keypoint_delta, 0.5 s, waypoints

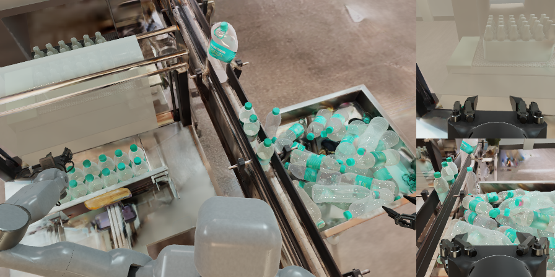R 603 990 378, -35 59 73, 91 3 41, 89. L -604 1125 646, -36 54 76, 91 2 41, 60. Camera 1296, 0 85 53, 100 0 0

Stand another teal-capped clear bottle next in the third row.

L639439590563498498541488545
